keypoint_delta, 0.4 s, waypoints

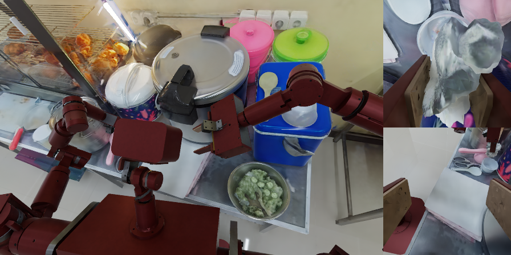R -50 484 262, -79 61 1, -3 -5 100, 61. L -420 699 480, 9 95 29, -90 -5 42, 24. Base. Head -10 66. Camera 841, -12 84 53, 99 15 0

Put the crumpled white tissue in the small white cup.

R500500500500500496500500505 L503520503502501496494500501 B500500500 E500500
